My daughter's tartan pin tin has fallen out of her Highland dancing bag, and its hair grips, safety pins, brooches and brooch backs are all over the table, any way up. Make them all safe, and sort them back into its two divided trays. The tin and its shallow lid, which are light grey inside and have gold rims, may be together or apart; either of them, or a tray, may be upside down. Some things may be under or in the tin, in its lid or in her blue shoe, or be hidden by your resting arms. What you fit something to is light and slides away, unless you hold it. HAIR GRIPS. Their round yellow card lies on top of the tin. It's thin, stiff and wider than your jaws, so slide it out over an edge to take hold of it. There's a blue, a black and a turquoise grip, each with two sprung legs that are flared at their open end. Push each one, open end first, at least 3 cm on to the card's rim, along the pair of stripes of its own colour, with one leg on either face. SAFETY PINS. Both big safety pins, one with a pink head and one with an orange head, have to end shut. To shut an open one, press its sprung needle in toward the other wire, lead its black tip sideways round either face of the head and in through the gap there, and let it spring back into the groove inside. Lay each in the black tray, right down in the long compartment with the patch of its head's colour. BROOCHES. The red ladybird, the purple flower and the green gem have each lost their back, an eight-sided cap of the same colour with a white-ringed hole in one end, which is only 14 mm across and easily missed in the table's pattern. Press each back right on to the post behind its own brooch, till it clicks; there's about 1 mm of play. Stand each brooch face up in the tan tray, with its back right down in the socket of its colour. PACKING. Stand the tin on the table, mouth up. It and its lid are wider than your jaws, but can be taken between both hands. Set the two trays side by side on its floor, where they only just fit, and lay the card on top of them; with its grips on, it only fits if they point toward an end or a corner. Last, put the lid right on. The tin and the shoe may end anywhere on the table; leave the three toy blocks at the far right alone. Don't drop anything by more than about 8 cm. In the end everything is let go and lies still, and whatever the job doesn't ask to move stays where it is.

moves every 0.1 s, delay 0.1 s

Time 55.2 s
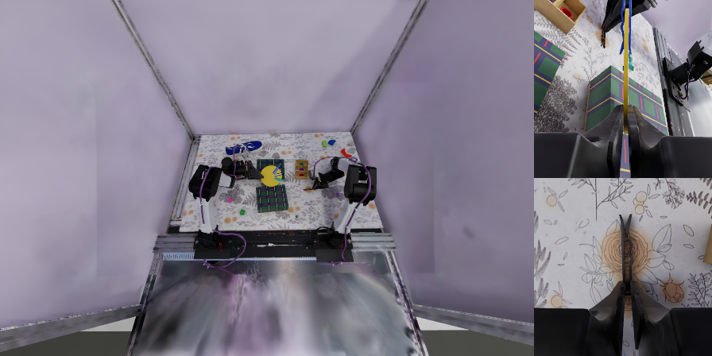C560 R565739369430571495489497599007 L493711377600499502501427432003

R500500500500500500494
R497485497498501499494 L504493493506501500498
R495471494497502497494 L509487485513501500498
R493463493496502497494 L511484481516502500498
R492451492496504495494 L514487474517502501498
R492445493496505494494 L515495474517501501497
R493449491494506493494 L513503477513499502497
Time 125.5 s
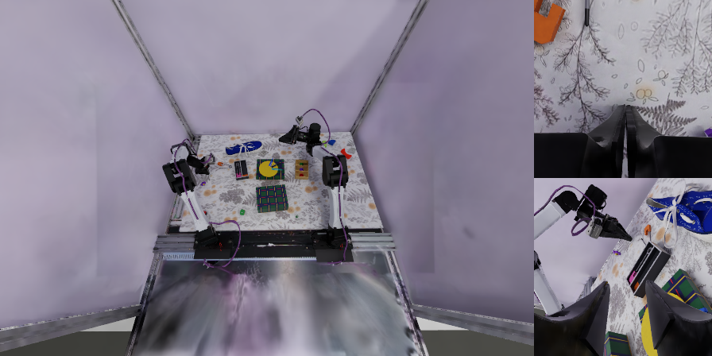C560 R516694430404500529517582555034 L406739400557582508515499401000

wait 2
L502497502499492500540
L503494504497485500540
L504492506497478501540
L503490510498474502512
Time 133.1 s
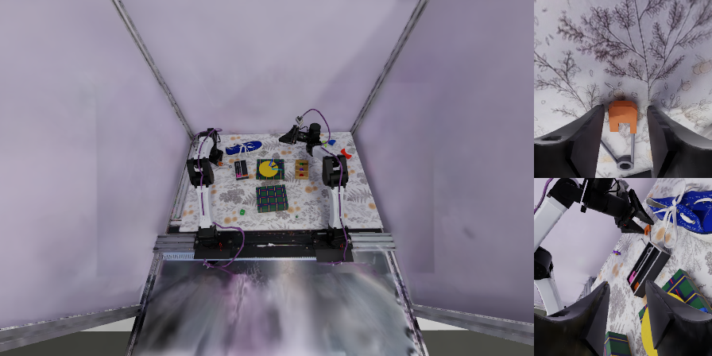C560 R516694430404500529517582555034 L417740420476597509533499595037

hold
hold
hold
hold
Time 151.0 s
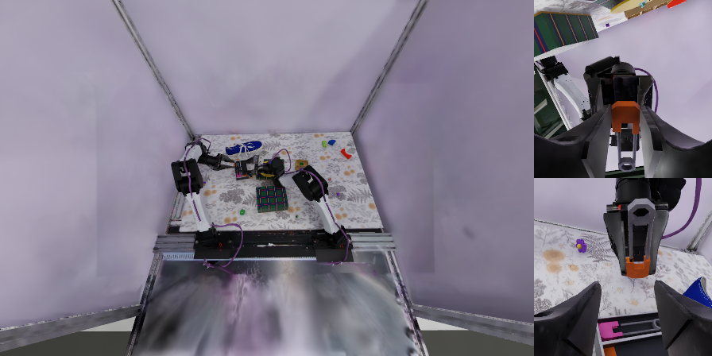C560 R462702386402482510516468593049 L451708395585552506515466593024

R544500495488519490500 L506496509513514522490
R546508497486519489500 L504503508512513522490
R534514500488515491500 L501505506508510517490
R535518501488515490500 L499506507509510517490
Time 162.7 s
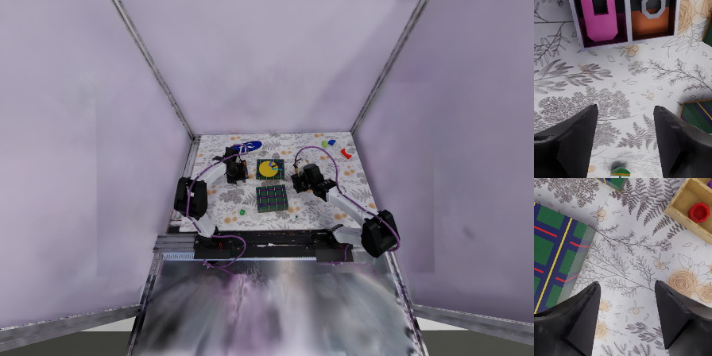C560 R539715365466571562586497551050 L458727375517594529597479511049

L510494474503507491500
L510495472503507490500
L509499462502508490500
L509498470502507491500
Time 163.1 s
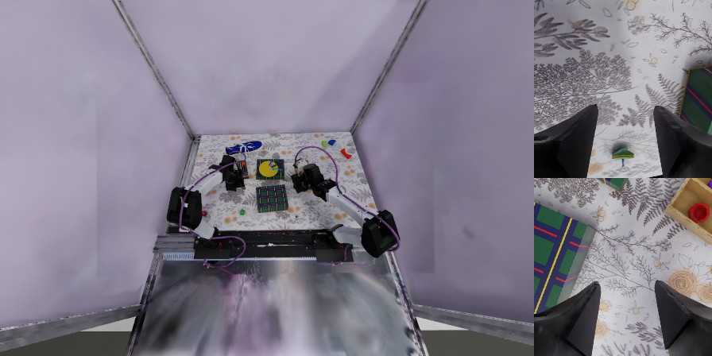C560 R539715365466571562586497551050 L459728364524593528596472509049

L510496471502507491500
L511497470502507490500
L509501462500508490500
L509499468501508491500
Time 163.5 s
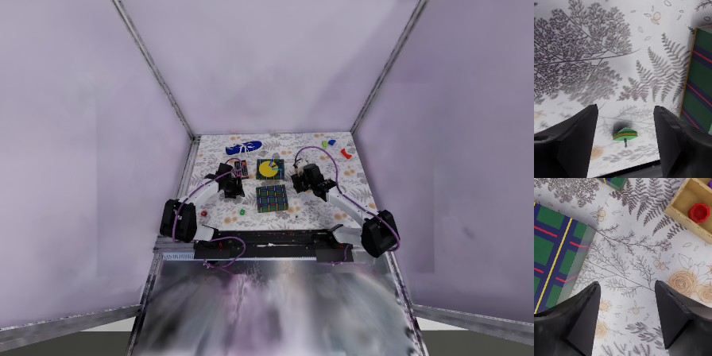C560 R539715365466571562586497551050 L459729353531591528594466506049

L510497474501508491500
L510498477500507492500
L509500477499507492500
L508499479500507493500
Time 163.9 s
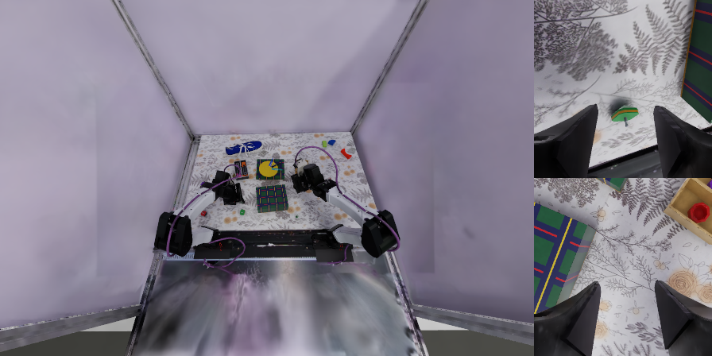C560 R539715365466571562586497551050 L459729344539588527591459503049

L508499482500506494500
L507499484500506495500
L506499486499506495500
L506499486499506496500
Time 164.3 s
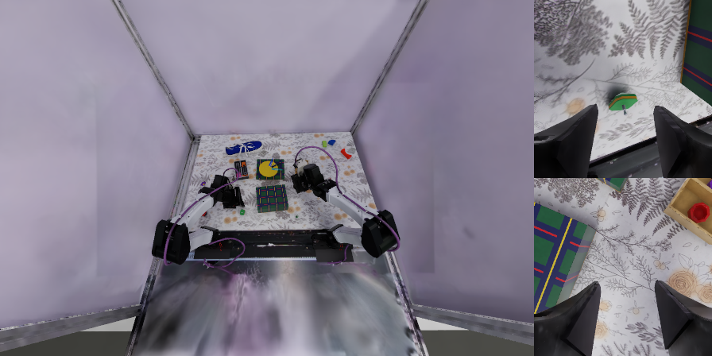C560 R539715365466571562586497551050 L460729340542587527590456501049

L506499486498505496500
L505500485498505496500
L505500487498505496500
L505500489498505497500
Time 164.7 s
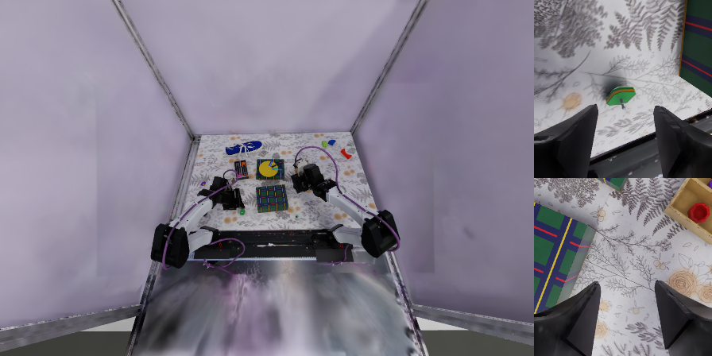C560 R539715365466571562586497551050 L460729338544586526589454499049

L505499492498504498500
L504499494498504498500
L504499494498504498500
L504499494498504498500
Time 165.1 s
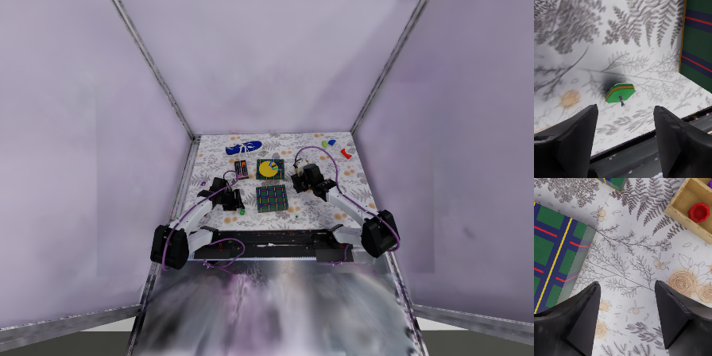C560 R539715365466571562586497551050 L461729337546585526588453499049

L503499494498503499500
L503499496
L502500498
hold
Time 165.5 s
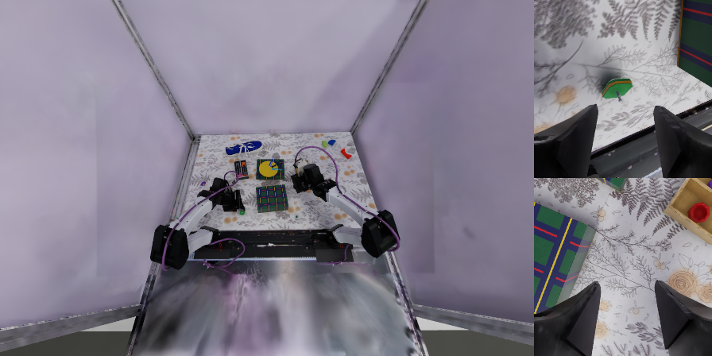C560 R539715365466571562586497551050 L461729335547585523588452498049

hold
hold
hold
L500499502
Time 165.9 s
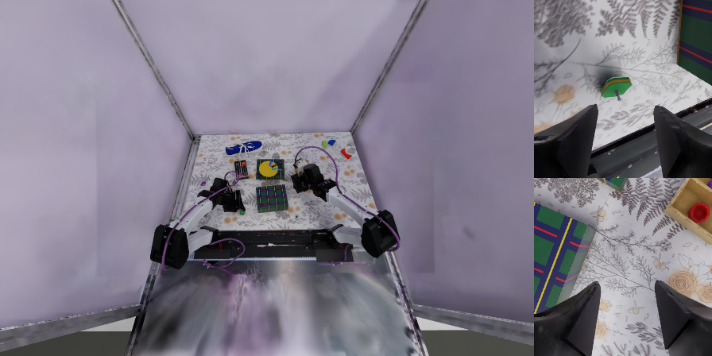C560 R539715365466571562586497551050 L461729335547585523588452497049

L500499502
L500498502
L500498502
L500498502
L501498501505502505500
L502498500509503510500
L501498501513504514500
L498497504516501517500
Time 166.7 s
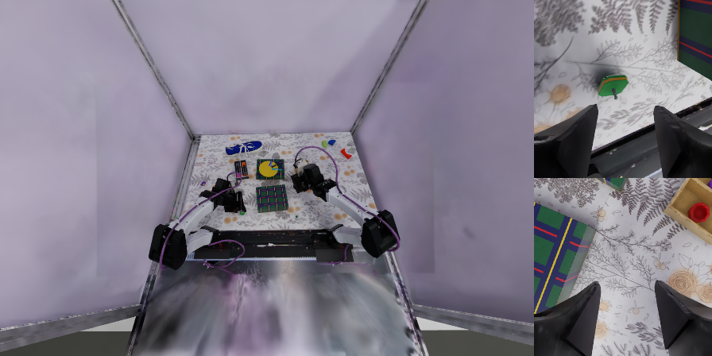C560 R539715365466571562586497551050 L463729333545586523589456490049

L495498506517499518500
L493500507517498519500
L492500508517496519500
L490499509518495519500
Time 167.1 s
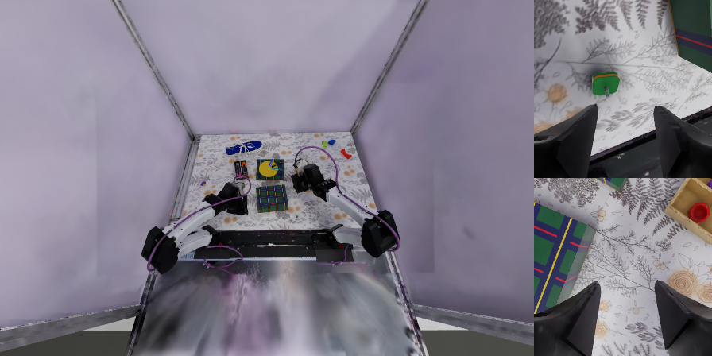C560 R539715365466571562586497551050 L465729332535588532593472477049

L490498510518495519500
L490497511519495519500
L489496512515494514500
L489496513511493509500
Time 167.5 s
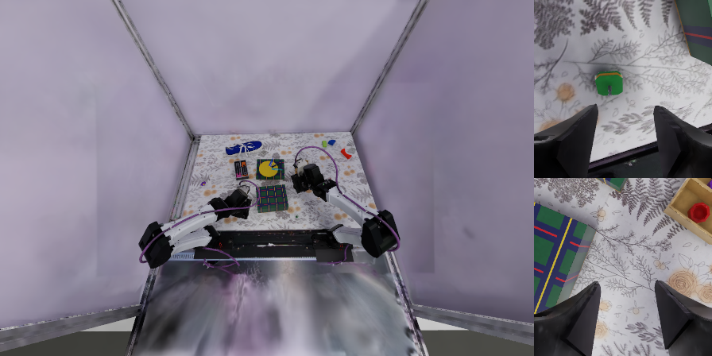C560 R539715365466571562586497551050 L466729331522588542595491469049

L489496513508492505500
L491496511506492503500
L493496510505493502500
L494497509504494502500
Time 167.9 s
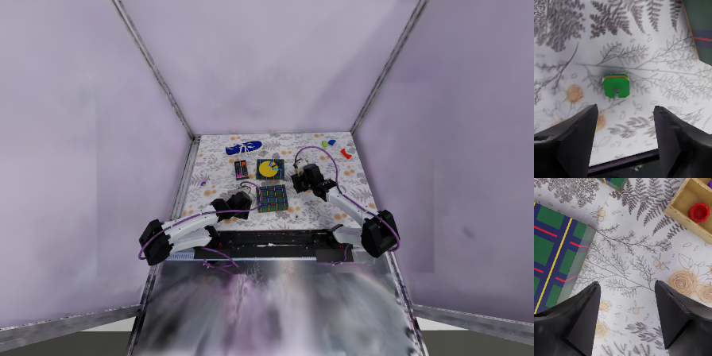C560 R539715365466571562586497551050 L464729332517587547596498471049

L495497507504495501500
L497498505503497501500
L498499503
hold
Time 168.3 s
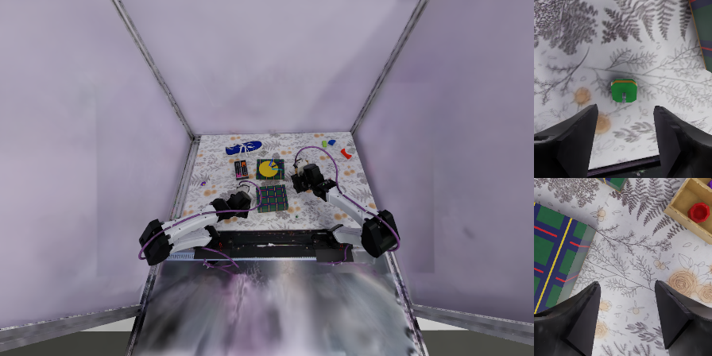C560 R539715365466571562586497551050 L463728334514585550597500474049

hold
hold
hold
L500502500507500497470
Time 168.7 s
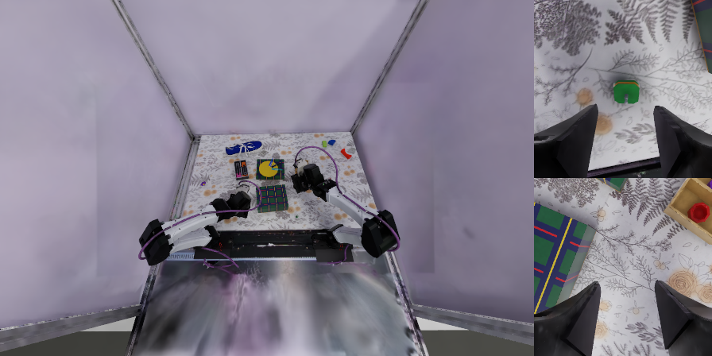C560 R539715365466571562586497551050 L463728334513585551597500475049

L501504499514500495470
L500507500520500493479
L500510500523500492500
L500511504518499494500
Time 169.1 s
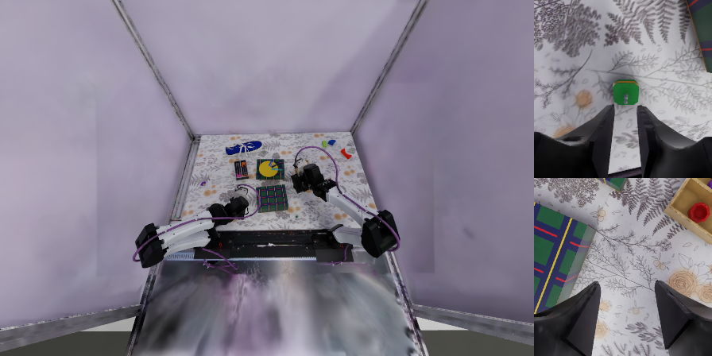C560 R539715365466571562586497551050 L463729333518578560596499473020

L501510506512498496500
L502508507507497497500
L502510505504498498500
L502513502
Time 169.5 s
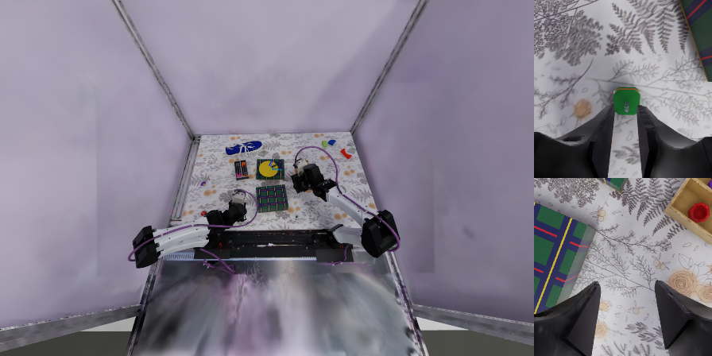C560 R539715365466571562586497551050 L463731334520568570597497475020

L501514500
L501512500
L501509499
L501507499
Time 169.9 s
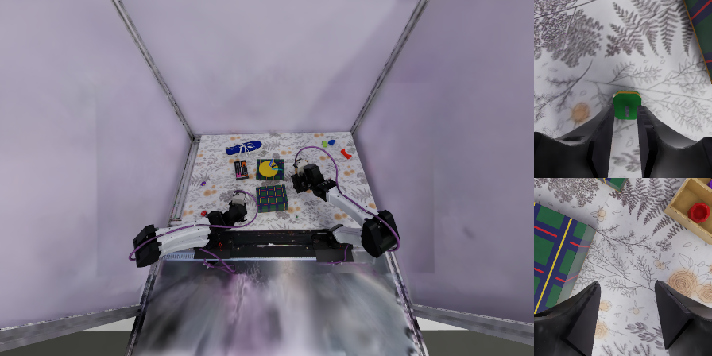C560 R539715365466571562586497551050 L463733334520568571597497475020

L501506499
L500507498
L500507498
L499506498
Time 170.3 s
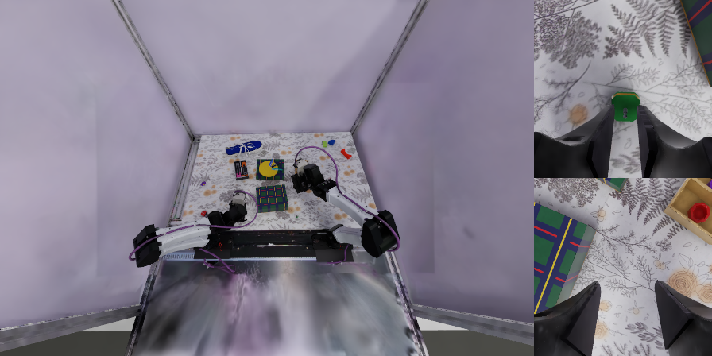C560 R539715365466571562586497551050 L463733334521567571597497475020

L500504499
hold
hold
hold
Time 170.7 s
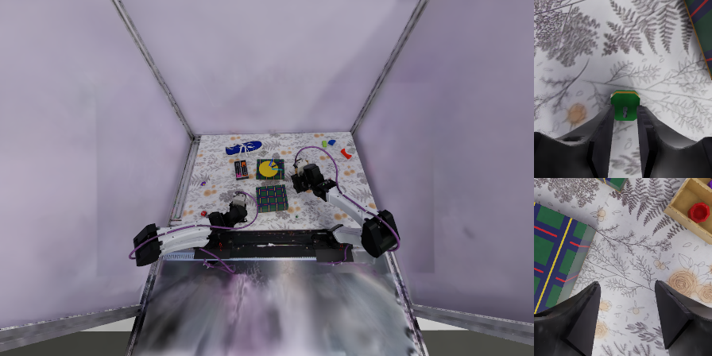C560 R539715365466571562586497551050 L463734334521567571597497474020

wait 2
L498502499499500501500
L498503499499500502500
L498503499
L498502499
hold
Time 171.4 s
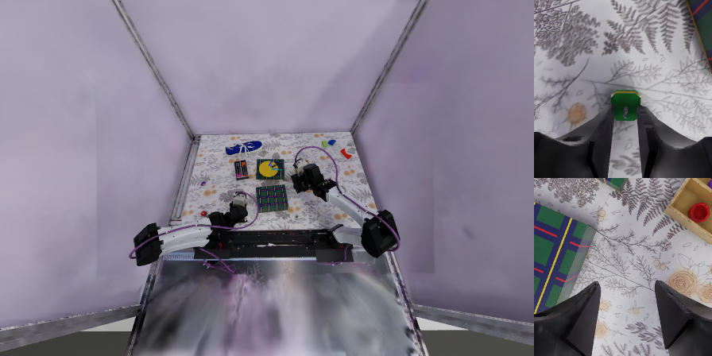C560 R539715365466571562586497551050 L463735334520568570597498475020

hold
hold
hold
L499500500500500501480
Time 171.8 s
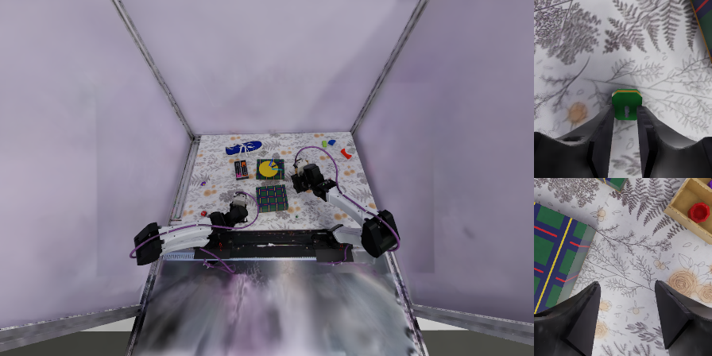C560 R539715365466571562586497551050 L463735334519569570597499475020

L499500499500500501480
L499500500500500500488
hold
hold
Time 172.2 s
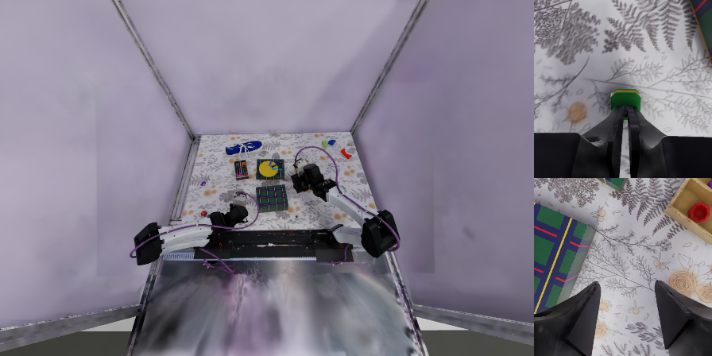C560 R539715365466571562586497551050 L463735334519568570597499474003

hold
hold
hold
hold
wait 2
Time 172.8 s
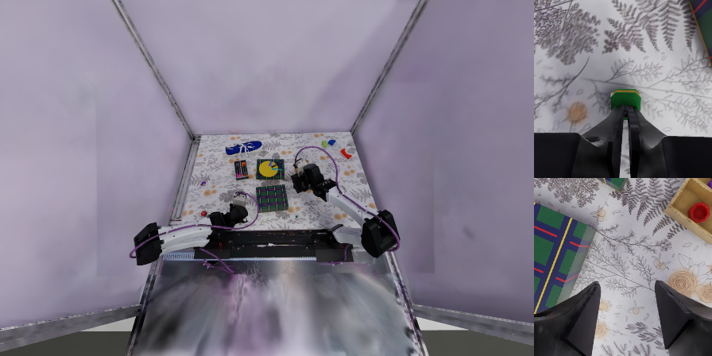C560 R539715365466571562586497551050 L463735334520568570597499474003

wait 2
R499498508500498504500 L504488506500503497497
R499495515501495509500 L509476513501506494497
R497493521501493512500 L515464518501508491497
R494490527502491515500 L525457523502512488497
R488487529504488516500 L532455525502515486497
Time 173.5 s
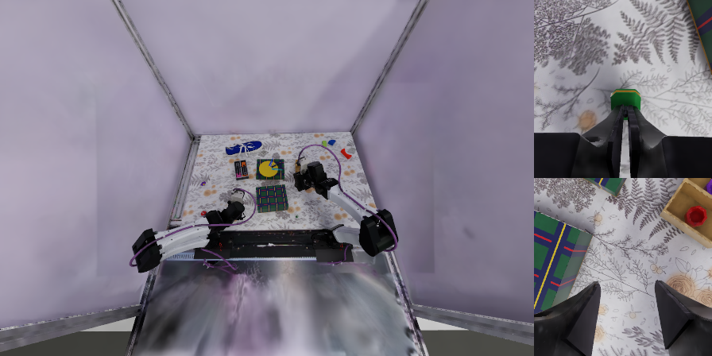C560 R541715368461570560586504551050 L462731338522567571597495475003

R486482531505487517500 L534457526503516485497
R484475535508486518500 L539457529504517483497
R484472537509486519500 L543456532505519482497
R484472536509486519500 L545454534506518481497
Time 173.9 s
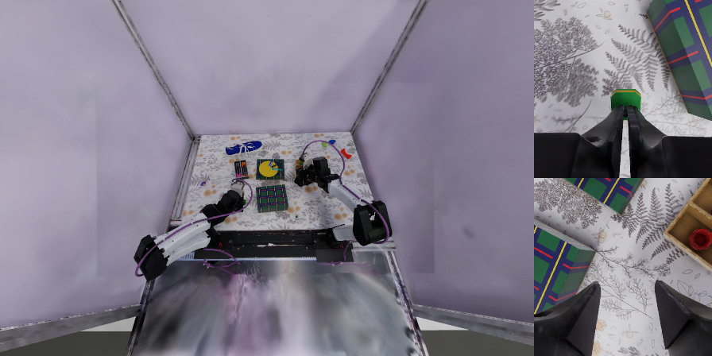C560 R540716375448564556581517556050 L466723345533565568594485468003

R485473536508486519500 L546452537508519480497
R486473535508486519500 L547451537509519479497
R487473535508487519500 L546449539511518478497
R488473534508487519500 L546449540511518478497
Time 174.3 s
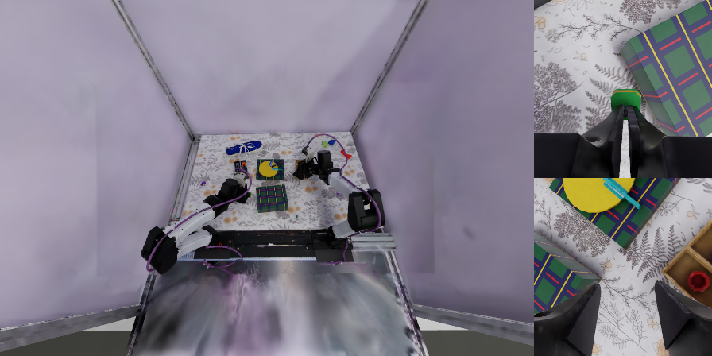C560 R538713385434554552573529562050 L474717355547562563588474460003

R488473533507487519500 L545450540511518478497
R488473532507487519500 L544450540511518478497
R489473532506488519500 L544450540512518478497
R490473531506488520500 L544450540512518477497
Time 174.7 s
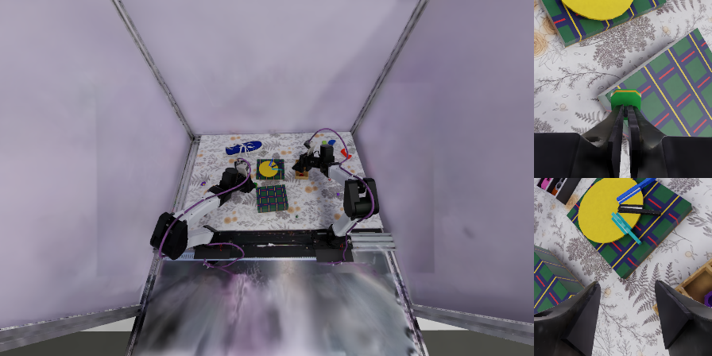C560 R537710394422541548562537569050 L482711365562553558578462451003

R491474530505488519500 L542451539512517478497
R492474530505488520500 L541452539511517478497
R493474529505487520500 L540452539511517477497
R494474527505488519500 L538454536511516478497
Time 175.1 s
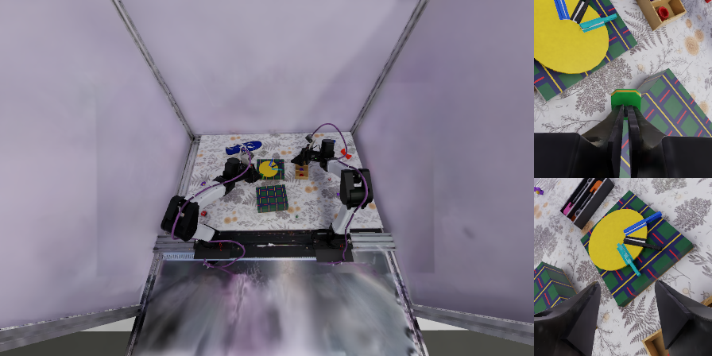C560 R534706405412524541548546575050 L492705379576539551564452441003

R495475527504488519500 L538456536510516478497
R495474526504488519500 L537456535510517478497
R496474525505488517500 L535457534510516479497
R497476523505488517500 L534460534510516479497
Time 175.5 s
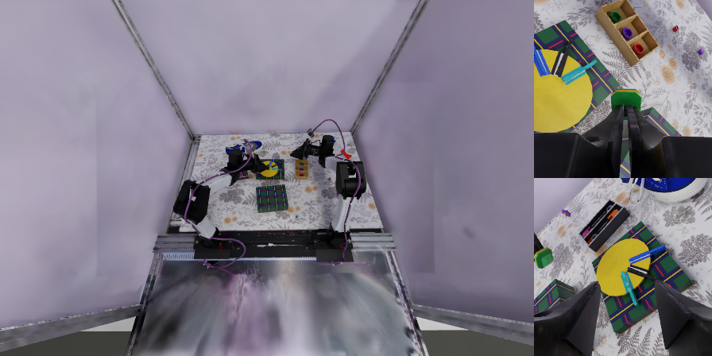C560 R533703413407509535535551579050 L500702389585527545552445434003

R499476521504488517500 L533462532510517479497
R500477518504489516500 L531464529510516480497
R501481509503492511500 L530467530510516480497
R502483501502495507500 L529469529510517479497
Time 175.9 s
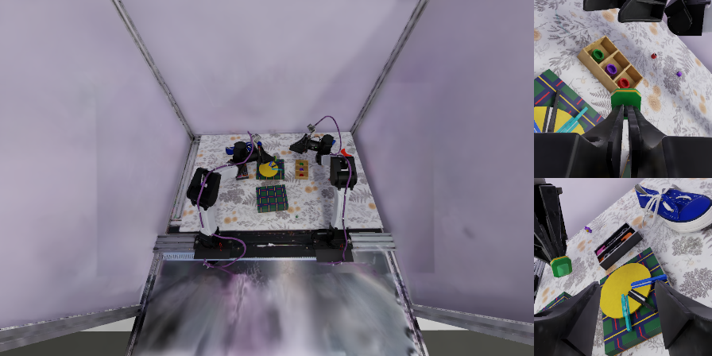C560 R531701421404493526518554582050 L509698400592511537536440429003

R502483497502497504500 L526470526510516481497
R502485500503499502500 L526476525509516481497
R503491502 L524479521509516482497
R503496503 L523480520509515482497
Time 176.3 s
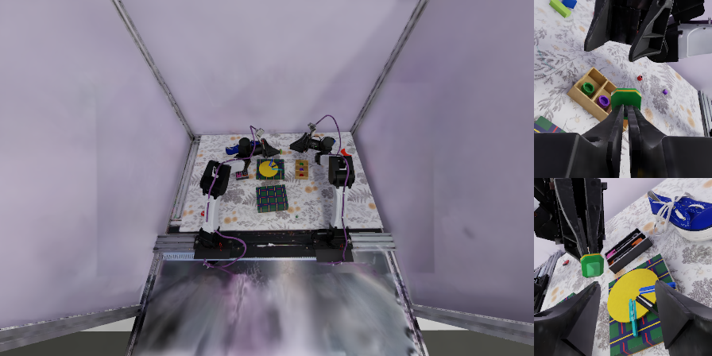C560 R531698420403489522513553584050 L517697411596495526517438424003

R503497503 L515483508507512487497
R502498503 L511488502506510490497
R501501502 L509488500507509491497
R500502502 L510488503508509491497
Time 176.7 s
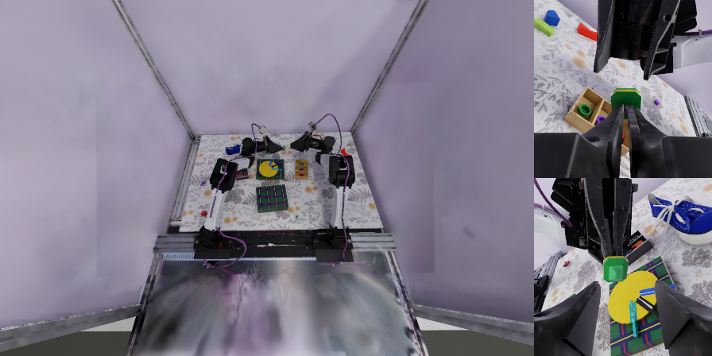C560 R532696420403488522513552584050 L522697418597482517502438421004

R500502501 L509496503506508492497
R500503501 L507500500504507494497
R500502501 L506499499504507495497
R500502501 L505495499505506495497
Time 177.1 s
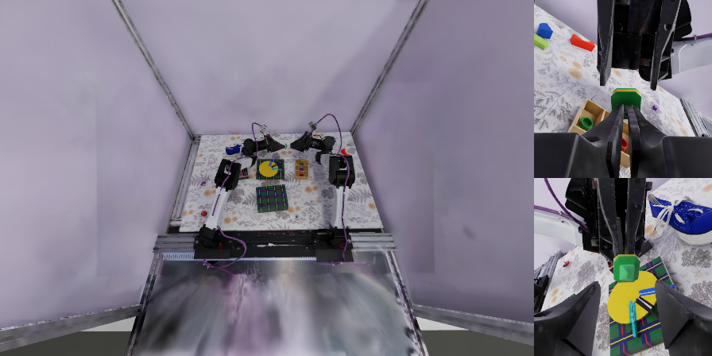C560 R532696420403488522513552584050 L524699420596476514496439421004

L506494500506506495497
L506496499505506495497
L504498498504505496497
L503498496503504498497
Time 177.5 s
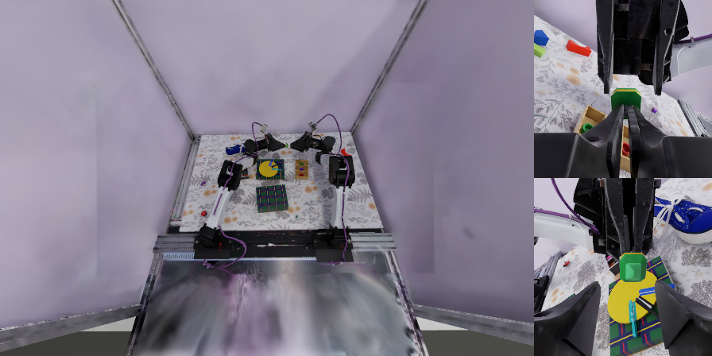C560 R532697420403488522513552584050 L525699422595472510491441419004

L501496494503503499497
L502492494505503499497
L501492494505503499497
L501493494505503499497
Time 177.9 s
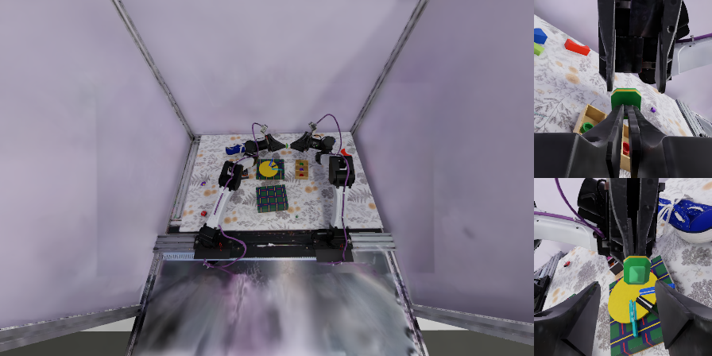C560 R532697420403489522513553584050 L525700422595471509490441420004

L501494496504502499497
L501497497503501499497
L501501498
L501503499
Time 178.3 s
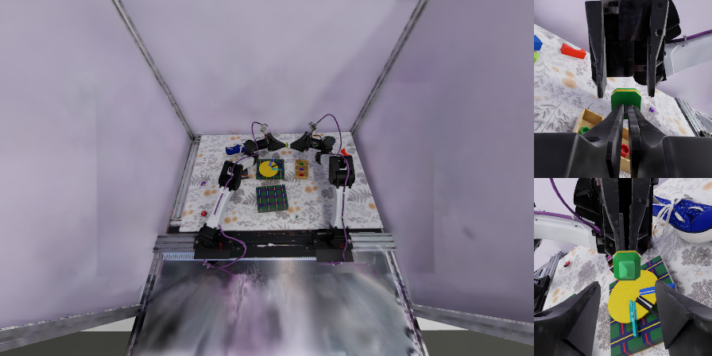C560 R532697420403489522513553584050 L525697421595470507488445418004

L502504500
L502503500
L501502500
hold
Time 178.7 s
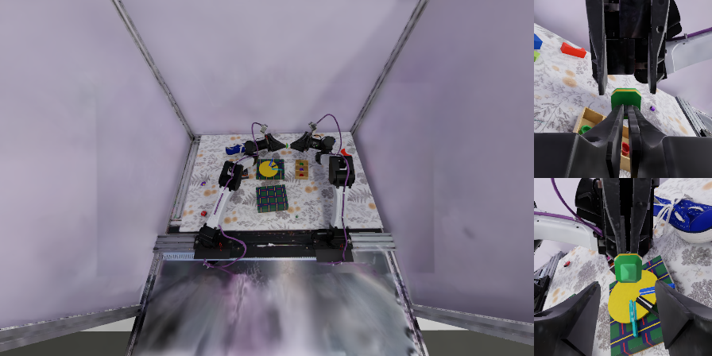C560 R532697420403489522513553584050 L525698421595470506488445418004

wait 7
R495500500501501501500
R491501500501501502500
R489501500501502503500
R490502500501502503500
R487502499501502503500
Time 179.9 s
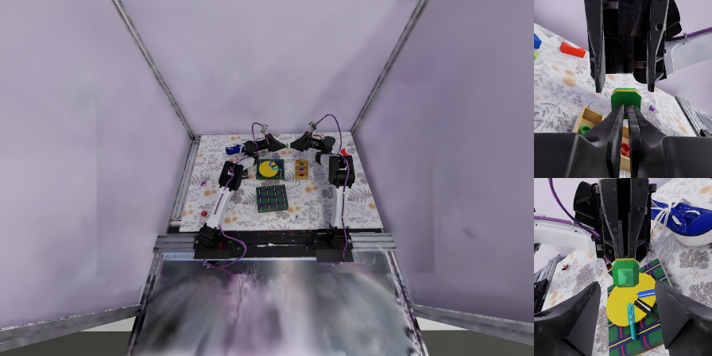C560 R532696421404487524514553584050 L525698421595470506488445418004

R485503498500501503500
R485504497500502504500
R486505497499502504500
R490506497499501503500
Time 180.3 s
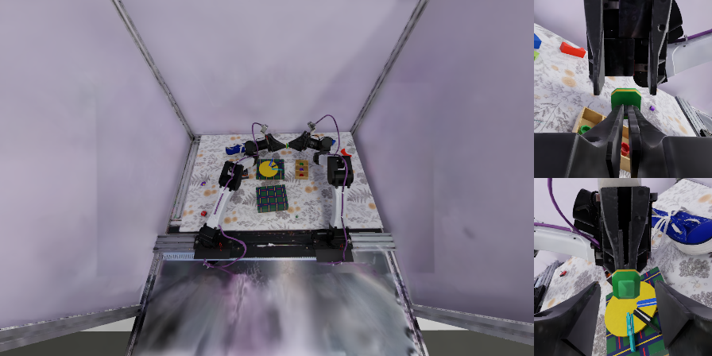C560 R528695422405484526514551585050 L525698421595470506488445418004

R493507496
R495507496
R496506495
R496505495
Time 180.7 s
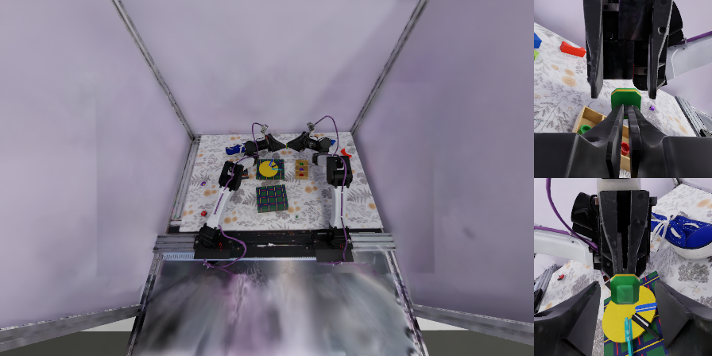C560 R528696422405483527515551585050 L525699421595470506488444418004

R496505495
R496505495
R496504496
R497502498 L500498501
